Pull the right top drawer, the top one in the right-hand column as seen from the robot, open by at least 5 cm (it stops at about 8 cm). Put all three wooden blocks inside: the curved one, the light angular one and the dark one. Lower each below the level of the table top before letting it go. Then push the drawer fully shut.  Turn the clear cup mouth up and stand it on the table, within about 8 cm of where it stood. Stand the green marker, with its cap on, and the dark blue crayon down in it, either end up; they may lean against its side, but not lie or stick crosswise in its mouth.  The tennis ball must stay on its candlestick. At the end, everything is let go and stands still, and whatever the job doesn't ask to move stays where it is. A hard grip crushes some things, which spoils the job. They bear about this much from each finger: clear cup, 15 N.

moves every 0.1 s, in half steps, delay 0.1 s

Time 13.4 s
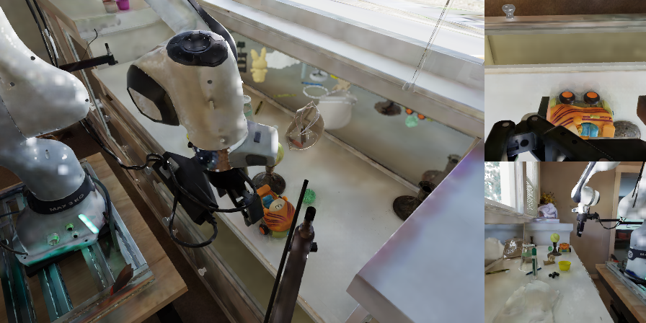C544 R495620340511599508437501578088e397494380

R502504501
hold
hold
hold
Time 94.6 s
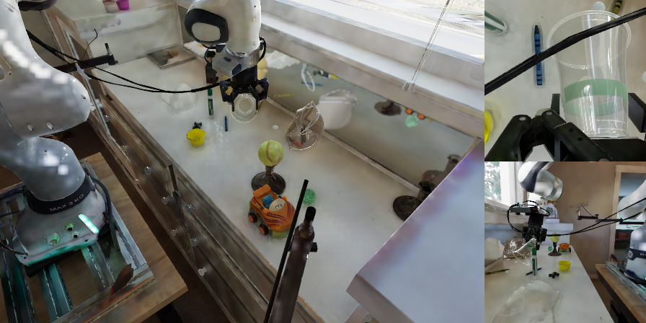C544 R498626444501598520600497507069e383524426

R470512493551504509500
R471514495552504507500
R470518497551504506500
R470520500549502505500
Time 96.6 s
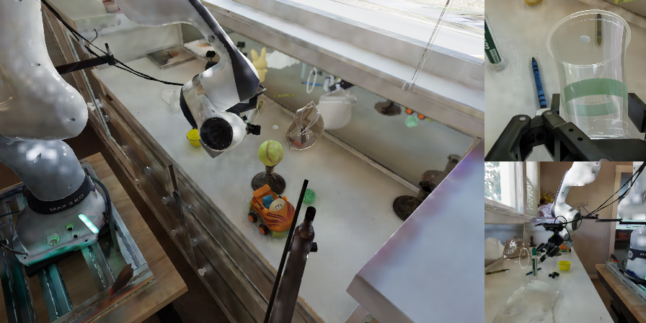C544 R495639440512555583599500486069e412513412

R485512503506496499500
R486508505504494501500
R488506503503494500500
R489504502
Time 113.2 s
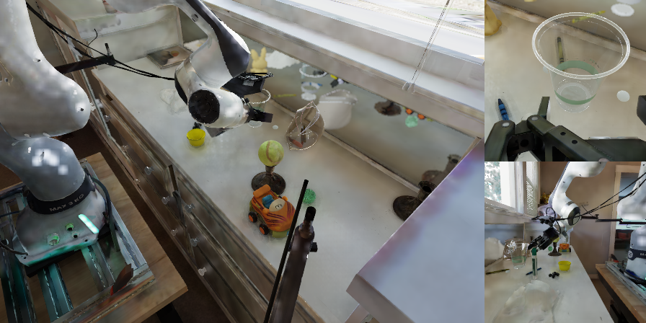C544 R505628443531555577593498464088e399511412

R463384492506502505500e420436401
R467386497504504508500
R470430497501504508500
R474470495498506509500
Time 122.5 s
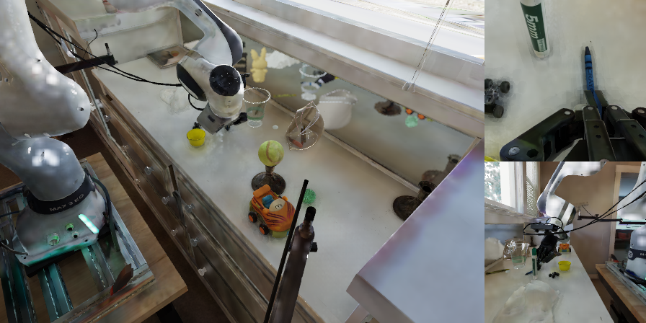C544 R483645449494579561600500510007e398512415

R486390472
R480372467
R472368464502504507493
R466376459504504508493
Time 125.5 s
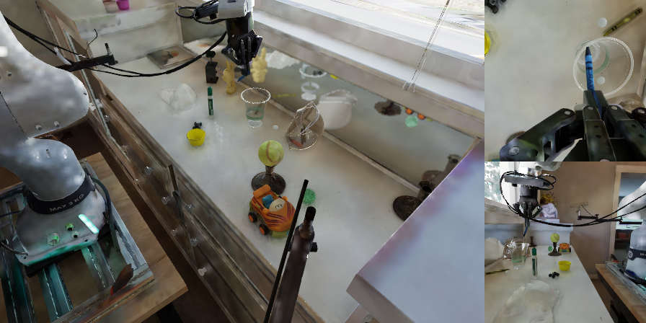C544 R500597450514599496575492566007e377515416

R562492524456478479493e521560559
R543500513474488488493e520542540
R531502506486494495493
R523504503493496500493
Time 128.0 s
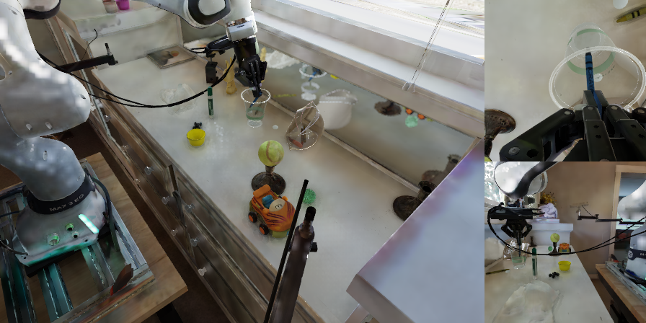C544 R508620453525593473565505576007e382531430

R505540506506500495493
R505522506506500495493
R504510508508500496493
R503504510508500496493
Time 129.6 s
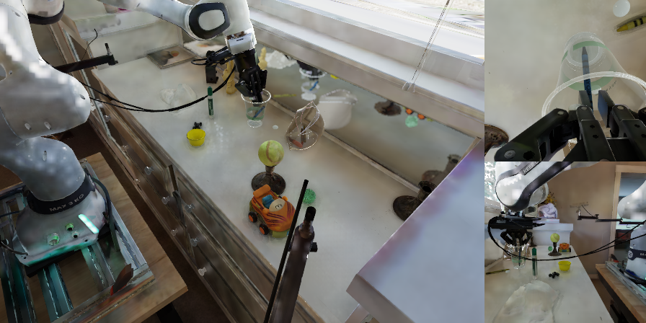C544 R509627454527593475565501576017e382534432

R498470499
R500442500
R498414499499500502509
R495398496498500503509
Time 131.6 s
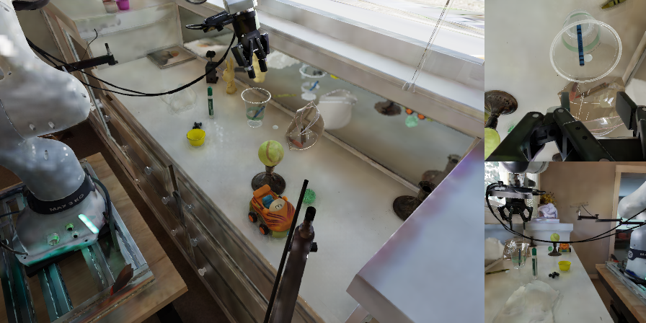C544 R508601454526594476565501576053e379525425

hold
hold
hold
hold
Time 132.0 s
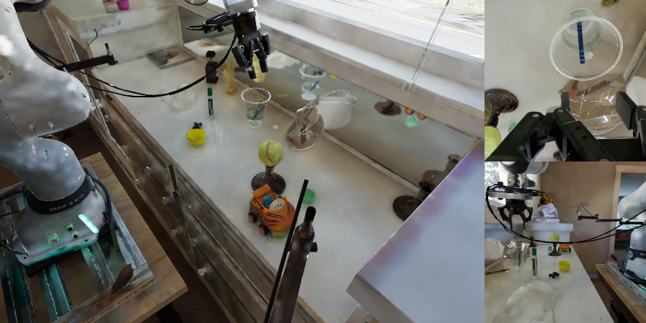C544 R509602454527593475565501576053e379526426

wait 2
R496494505e501494496
R489476514504496501500e491484486
R479448524507492498500e479468469
R462418534514486495500e463448447
R441394541518480496500e451424420
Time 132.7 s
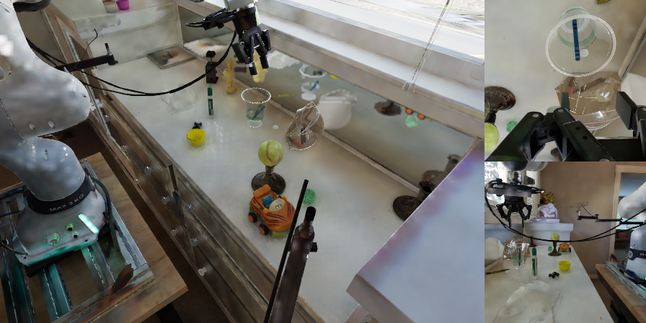C544 R509597455530593476564499577053e378524425

R424384540521476499500e448404393
R413392532525474504500e458390367
R410414519527472511500e475382348
R413446512528470516500e499382336
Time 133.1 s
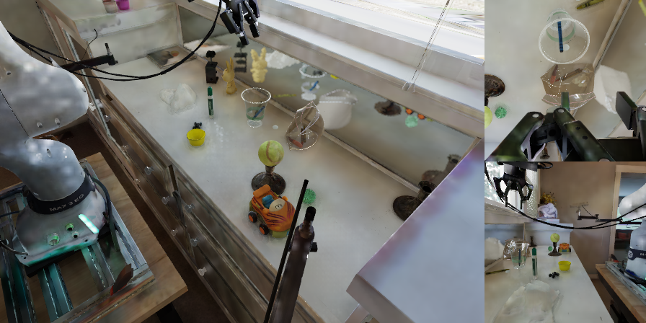C544 R501576462537592486556490582053e370516414

R422482506526470522500e527388332
R428524505524468528500e558396335
R433566509519468532500e585410346
R433604512513466535500e606424364
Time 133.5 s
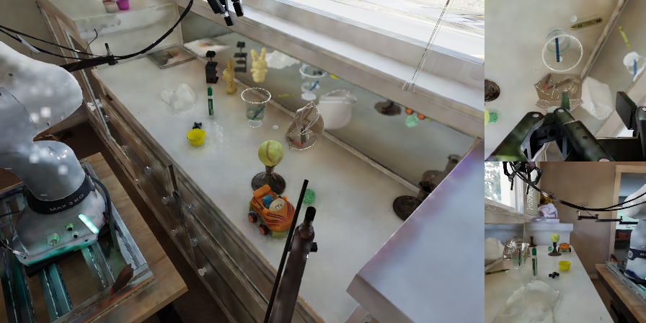C544 R491565461533594500545484588053e369503395

R432638516507466538500e625442389
R430662519499466537500e633458418
R427678520493468535500e635472445
R423680519490470533500e627486469
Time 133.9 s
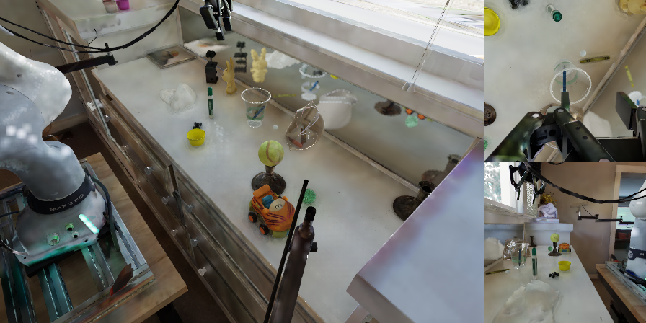C544 R483577461518598506534488593053e381495379

R422674516488472529500e614496489
R429656511487474523500e596502503
R437632507487478518500e576504510
R451602505490484513500e554506511
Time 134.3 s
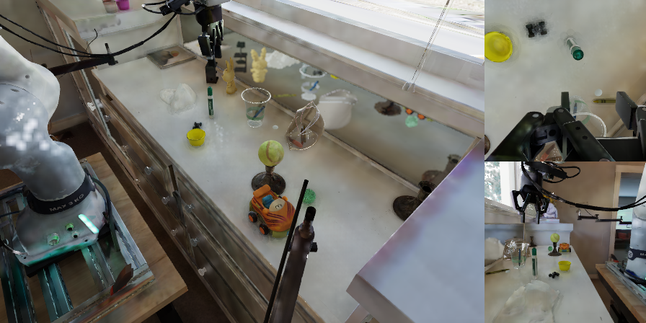C544 R474597462504600502524497597053e395493375

R464572505495490506500e536504509
R472552504498492503500
R476542502497494500500
R476540502497494500500
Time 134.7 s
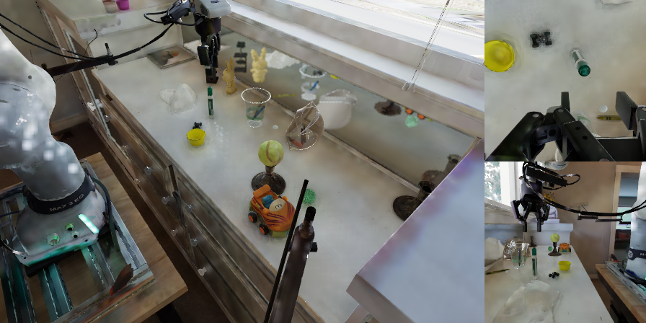C544 R472602462500600500521500598053e399494376

R476540502497494500500
R476540502497494500500
R479536501
R487526500
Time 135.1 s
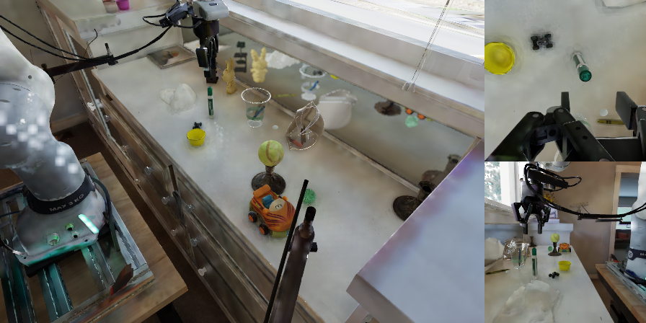C544 R470605462500600499519501598053e400494376

R496514499
hold
hold
R502496501
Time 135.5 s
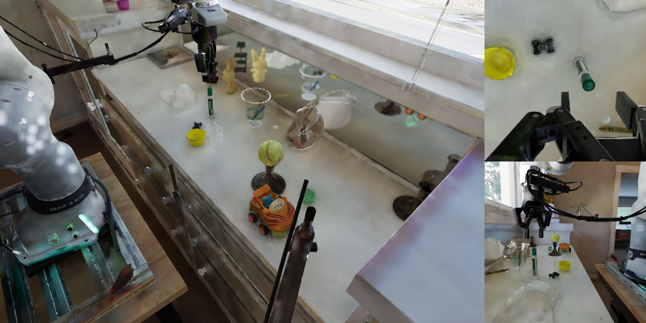C544 R469608462500600499518501598053e401494376

R500496500
R499496502
R499496502
R499496502
R500496500
R500496500
hold
R500520503
R499542504
R496566505
R495584504
R495588504
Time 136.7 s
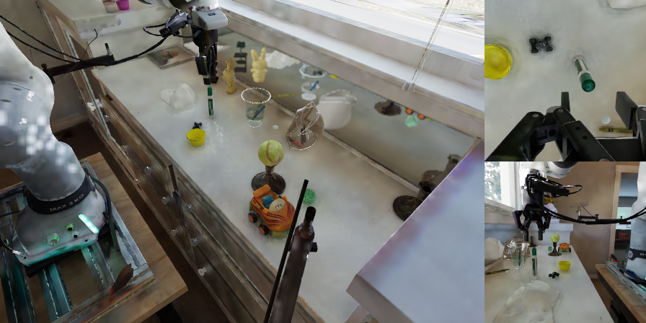C544 R469612463501600499518501598053e403494377

R495584504
R495570504
R495556504
R495538504
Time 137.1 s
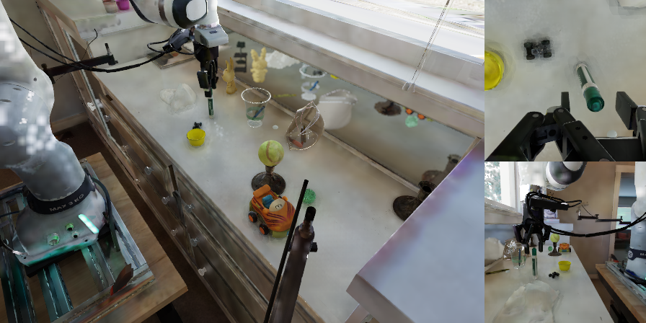C544 R469623463501600499518501598053e409496379

R496522502
R497514500502502501460
R497510500502502501460
R497508500500502500460
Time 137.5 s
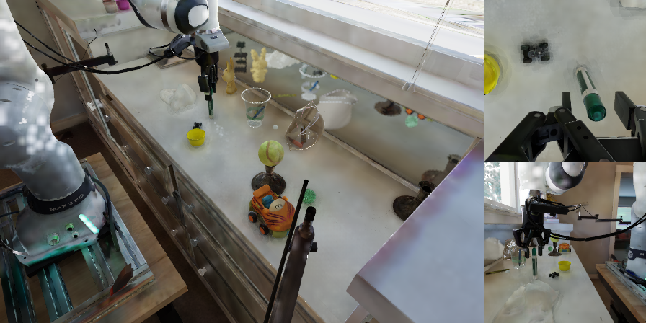C544 R469625463500600499518501598045e412497380

R498510499499502502460
R498508499499502502470
R497508500500500500481
R497508500500500500482
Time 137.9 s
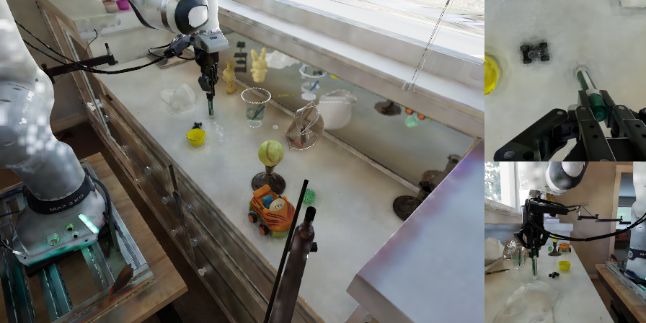C544 R469625463500600499519501598018e412497380

R497508500502500501482
R497506500502500501482
R497506500
R498506499
R498506499
R498506499
R500482500
R501458498
R514428495
R525400494
R537374488
R539362485
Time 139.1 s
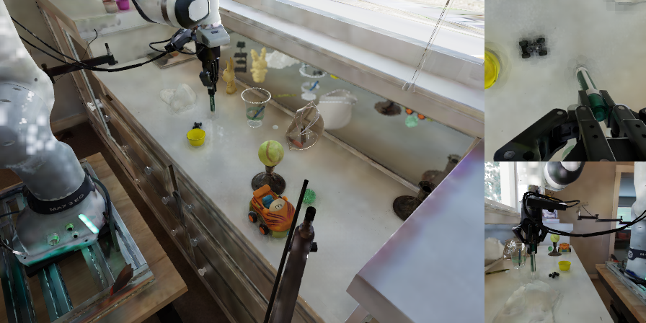C544 R471620464501600499520501598018e410496379

R541360483
R538362483499496504490
R522398487501494506490
R507432490501494506490
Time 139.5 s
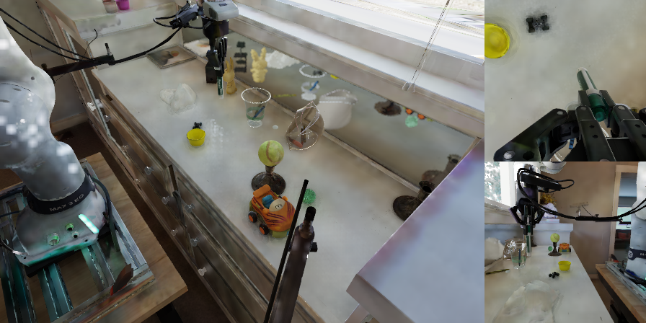C544 R479603462503600498521501598018e405494377

R495460494502494507490
R490474493501494508490
R489476494502494507490
R489476494502494507490
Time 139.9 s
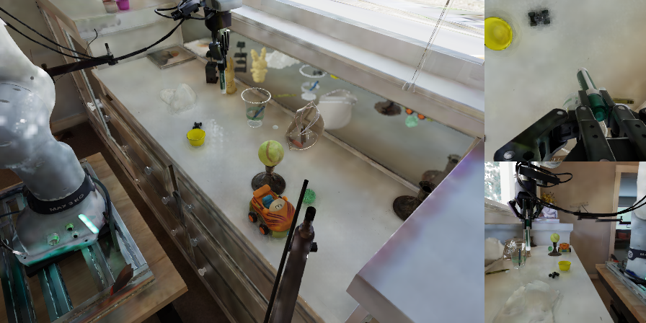C544 R480599462502600498521501598018e404494376

R494476495502496504490
R496480495
R498488496
R498496496
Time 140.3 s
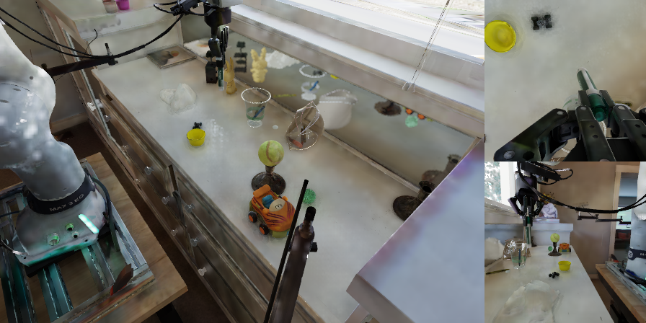C544 R479596461500600499519501598018e403494376

hold
R501506498
R501506498
R500506500
R500506500
R500506500
R500504500
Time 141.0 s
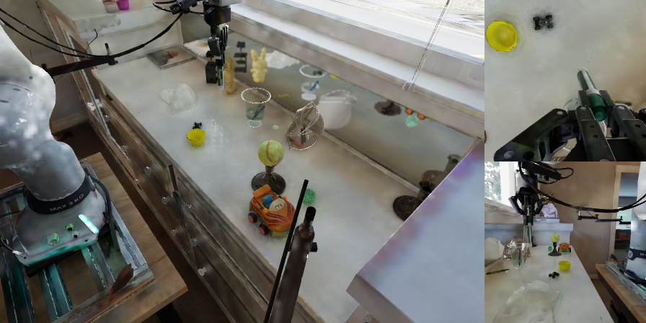C544 R479596461500600499519501598018e402494376

hold
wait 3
R524494498500484503490
R545488494501470506490
R562482492501460506490
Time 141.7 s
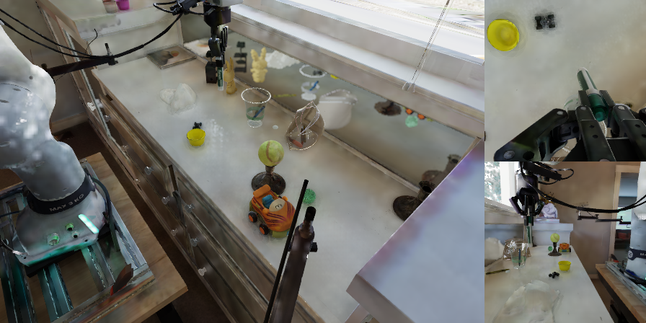C544 R479596461500600499517501599018e402494376

R568480489498458509490
R566484492498458509490
R562486494497460508490
R570492493497460508490
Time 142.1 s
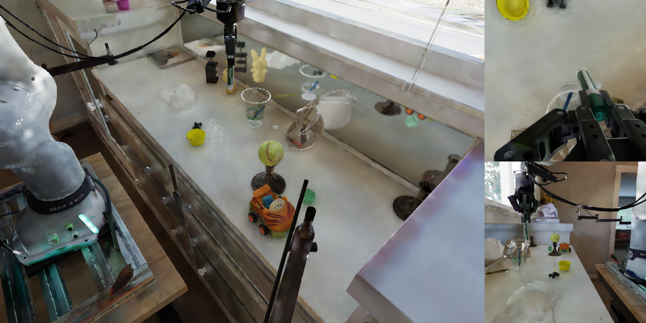C544 R488593458497600500495500600018e407495376

R573496490495462506490
R563500493494472505490
R558504494495478504490
R551504496495482504490
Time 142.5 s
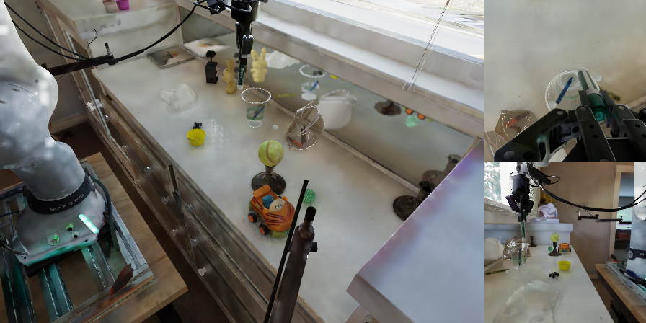C544 R497593456495600500479499598018e414497377

R546504495495484504490
R543502493494488501490
R538502493494490501490
R535502494494490501490
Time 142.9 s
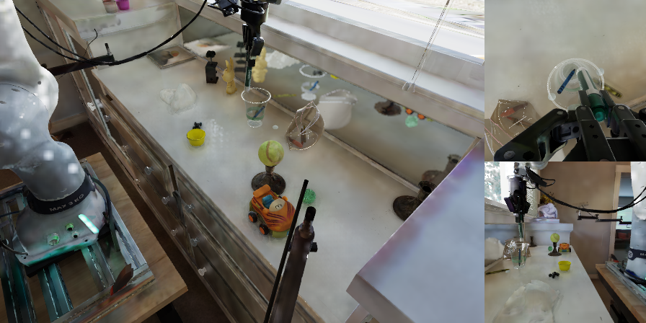C544 R502594456494600499473499596018e419498377

R530502493494490501490
R530502493494492501490
R530502493494492501490
R526502492494494501490
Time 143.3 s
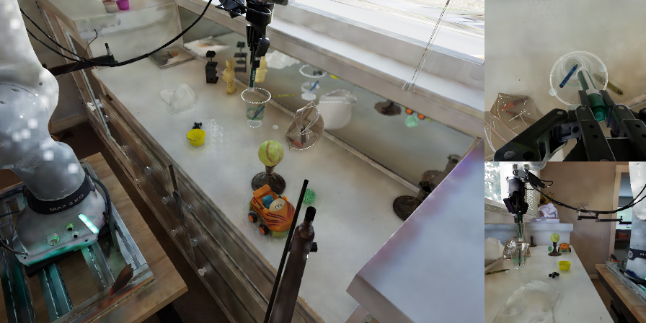C544 R505594455493600499469499595018e422499378

R521502496494494501490
R516500495494496501490
R514500495494496498490
R511500496494498498490
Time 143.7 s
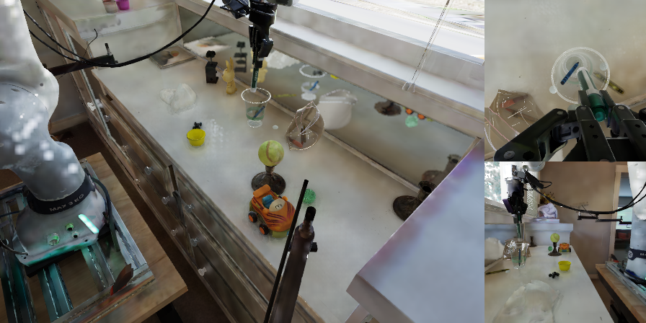C544 R507594455492600499468498595018e424500378

R509500494494498498490
R507500498
R504500501
hold
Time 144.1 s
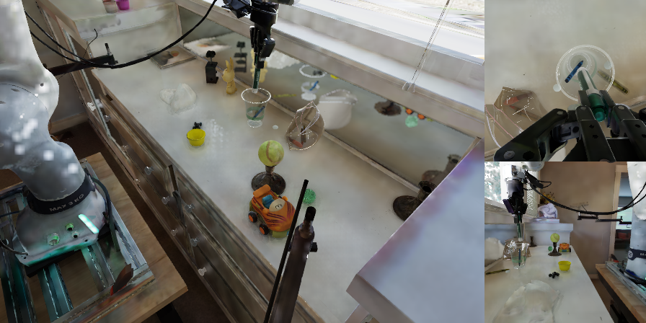C544 R508594454493600497467500594018e424500378

R499500504
R496500505
R496500505
hold
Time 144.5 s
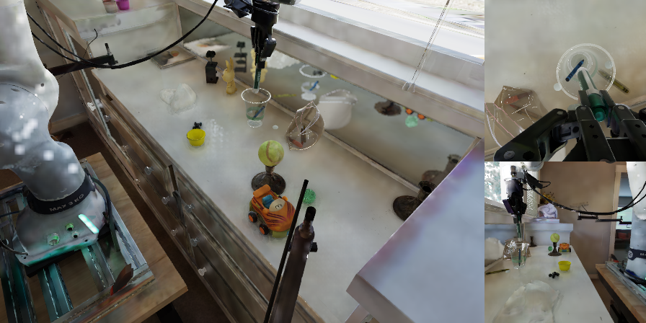C544 R509594454493600497466501594018e425501378

hold
hold
hold
hold
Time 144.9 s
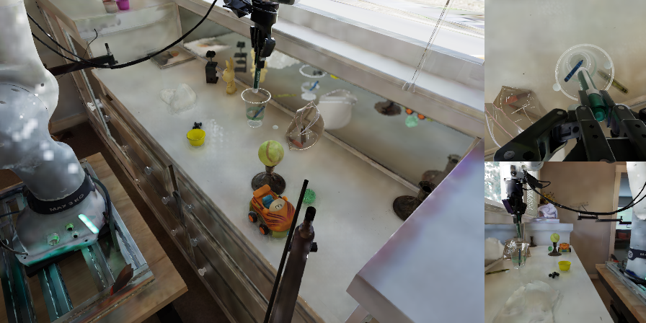C544 R508594455493600497466501594018e425501378

R493518510504500488490
R484534521509500474490
R483558519509500472490
R478572506505500476490
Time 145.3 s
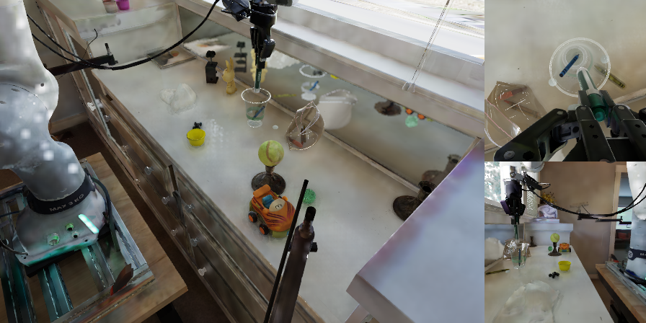C544 R509597458498600499467500594018e424501378

R483580492504500485490
R492582487503502490490
R500558487503502492490
R506556489
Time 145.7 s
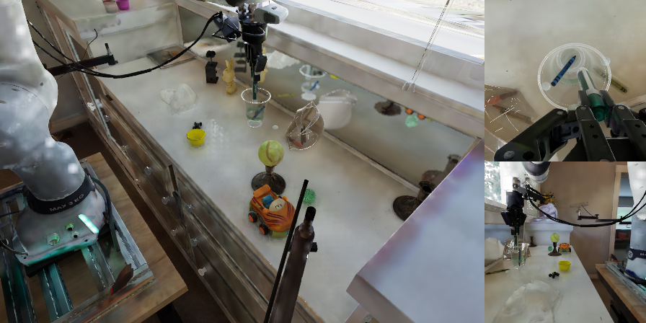C544 R506608459505600500467501594018e424500379

R509552492
R509550492
R508548493
R506542495
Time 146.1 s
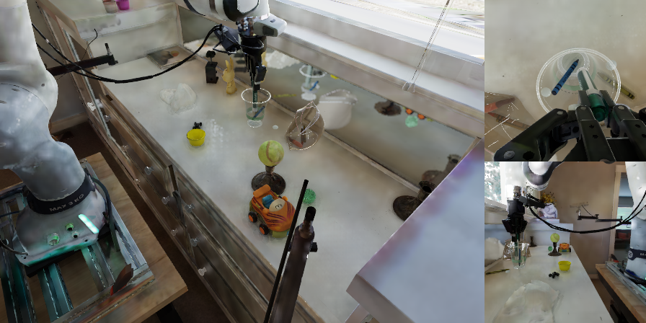C544 R506616459505600501467501594018e426502379

R506534495
R505528496
R505524496
R505522496
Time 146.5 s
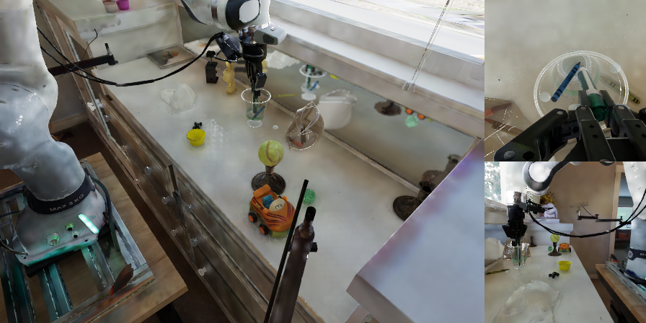C544 R507620459505600501467501594018e429503380

R505524496
R504522495
R504516495
R504510495
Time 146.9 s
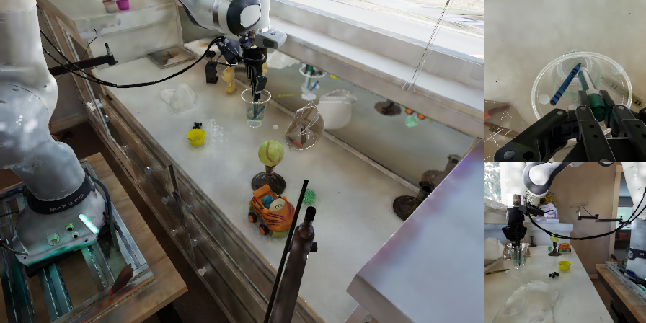C544 R507623459505600501467501594018e430504380

R503506492
R503506492
R503506492501500496514
R500506493500500497512
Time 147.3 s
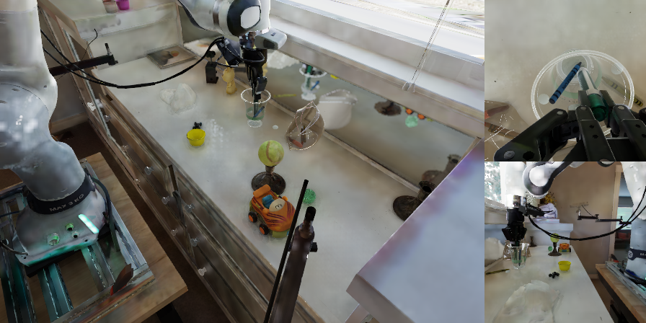C544 R507623459506600501467501594018e430504380

R499506492500500497512
R498502493500500500505
R498496496
R500492500
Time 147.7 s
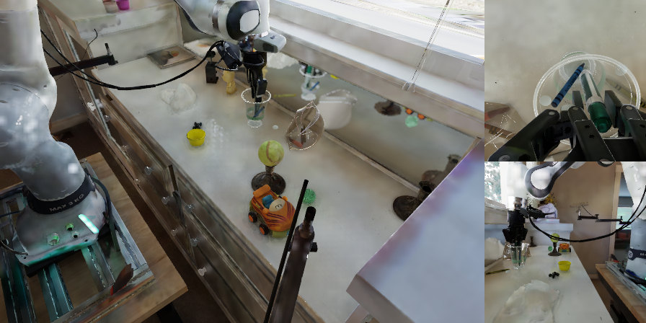C544 R507625458507600501467501594030e430504381

R500490500
R500492500
R497494500
R497496500
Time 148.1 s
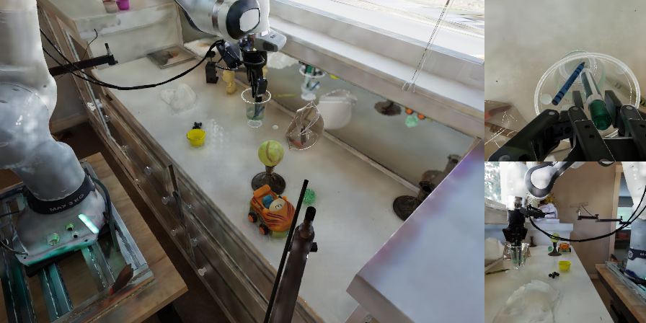C544 R508624458507600501467501594030e430504380

hold
R496500499
R496500499
R496500499
R496500499
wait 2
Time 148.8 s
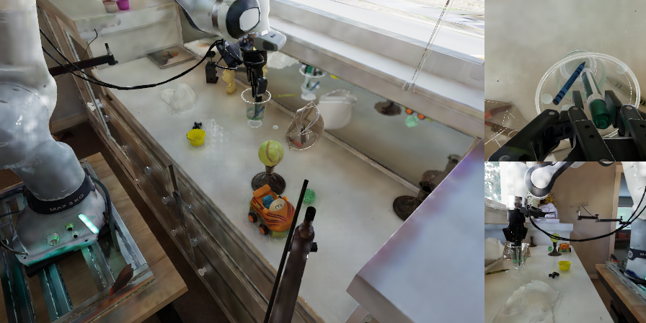C544 R508624458507600501467501594030e430504380

hold
hold
hold
hold
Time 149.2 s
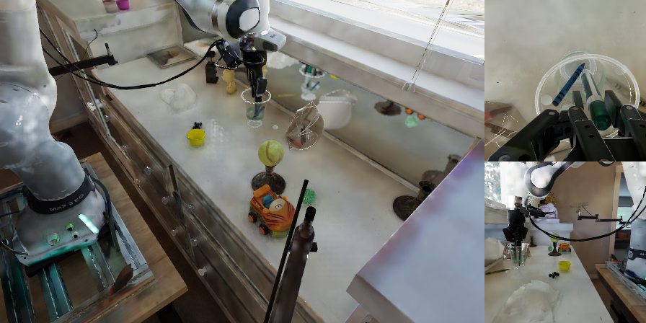C544 R507624458507600501467501595030e430504380

hold
R500466500
R497434498
R497404498
R496388495
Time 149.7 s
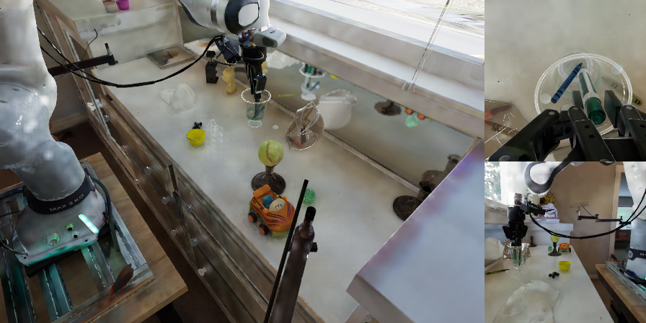C544 R506620458506600501467501594030e427503380

R498384493
R498386493
R500424493
R505460494
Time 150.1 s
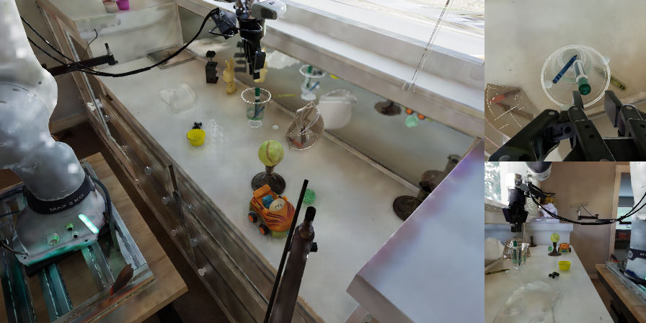C544 R505602458506600501467501594030e419499378

R506490495
R510506497
R510508497
R510508500
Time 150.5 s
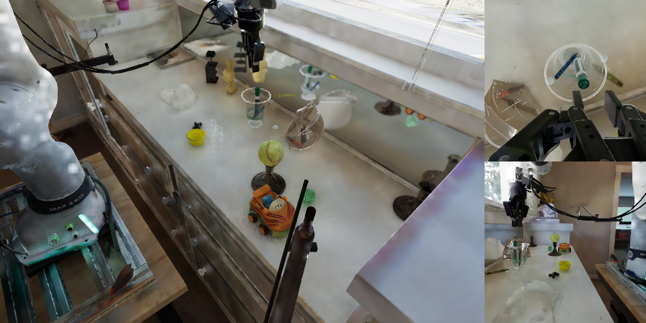C544 R505598457507600501467501594030e417497377

R508506503
R506504505
R505502506
R505498506
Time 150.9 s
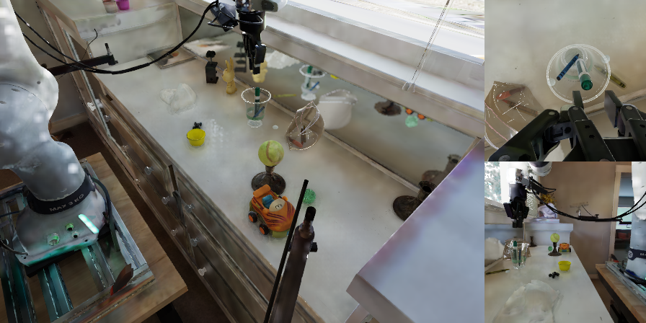C544 R505599457506600501467501594030e418498377

R505498506
R505498504
hold
hold
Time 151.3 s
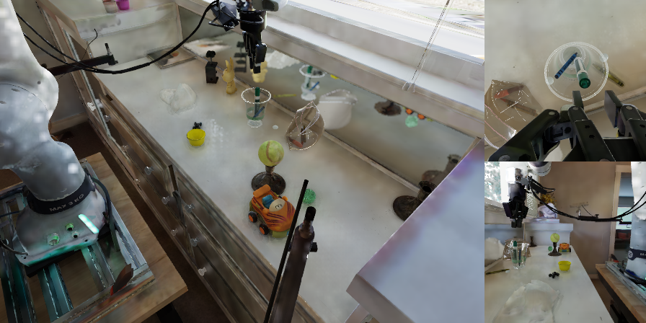C544 R505599458506600501467501594030e418498377

hold
hold
hold
hold
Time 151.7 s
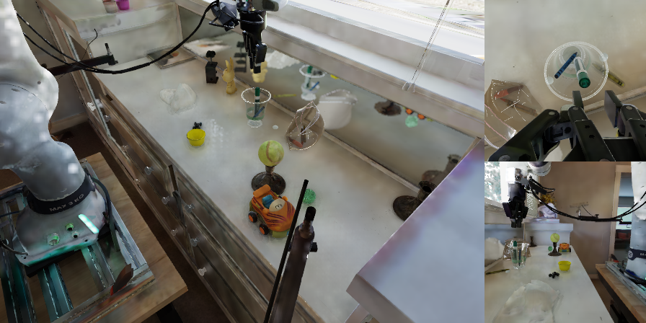C544 R506599458506600502467501594030e418498377

hold
hold
hold
hold
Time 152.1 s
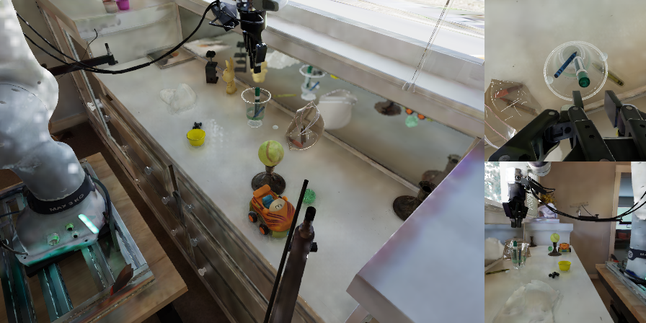C544 R506599458506600502467500594030e418498377

hold
hold
hold
hold
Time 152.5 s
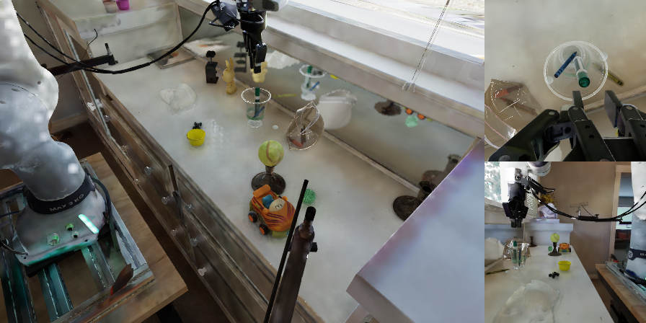C544 R506599458506600502467500594030e418498377

done
